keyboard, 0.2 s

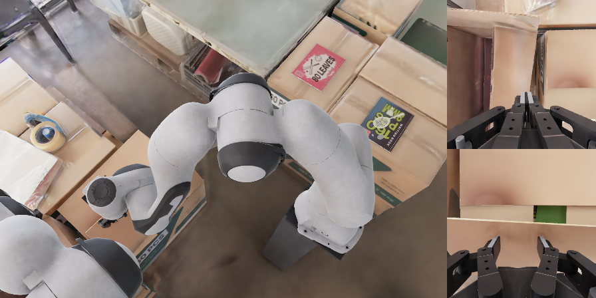R -332 1138 300, -13 98 11, 64 0 77, 50. L -553 1053 214, 0 100 -1, 64 1 77, 1. Camera 1557, 0 91 42, 100 0 0

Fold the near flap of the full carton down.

R> a18 f32 w13 x1 L> x1
